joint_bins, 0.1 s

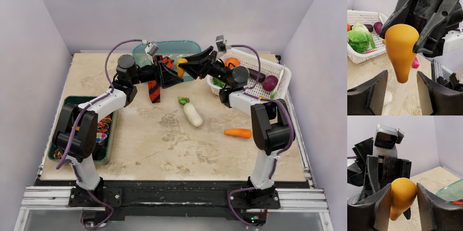R joints 16 111 68 77 -50 45, 424 -29 329, 30 89 36, 94 -20 -29, 39. L joints -22 105 70 39 54 -34, 395 -11 280, 25 -97 3, -83 -19 52, 46. Camera -154 6 977, 48 0 -88, 1 -100 0

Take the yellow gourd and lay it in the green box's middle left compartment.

128 128 128 128 128 128 76 128 128 128 128 128 128 136
